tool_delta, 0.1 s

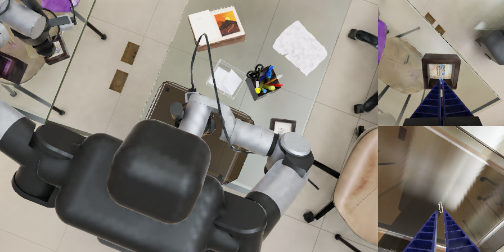R 16 1377 91, 0 100 1, 100 0 10, 15. L -466 1347 366, 0 100 0, 43 0 -90, 5. Camera 1408, -1 100 8, 100 1 0

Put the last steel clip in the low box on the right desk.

R499500500500500500501 L498500501500499500497
